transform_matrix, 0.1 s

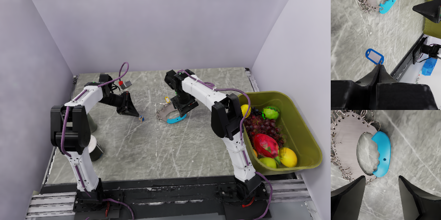R 396 -73 84, 13 -19 -97, -90 -43 -4, 54. L 366 144 128, 7 -79 -61, -19 -61 77, 2. Camera -141 19 881, 57 -2 -82, -6 -100 -2
right matrix: 0.410 -0.902 0.132 0.396 -0.882 -0.429 -0.194 -0.073 0.232 -0.036 -0.972 0.084; gripper: 0.054
left matrix: 0.980 -0.188 0.068 0.366 -0.063 -0.615 -0.786 0.144 0.190 0.766 -0.614 0.128; gripper: 0.002

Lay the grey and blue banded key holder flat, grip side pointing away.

right matrix: 0.402 -0.910 0.103 0.391 -0.883 -0.414 -0.221 -0.075 0.244 -0.002 -0.970 0.075; gripper: 0.055
left matrix: 0.980 -0.188 0.069 0.366 -0.063 -0.615 -0.786 0.144 0.190 0.766 -0.614 0.128; gripper: 0.000
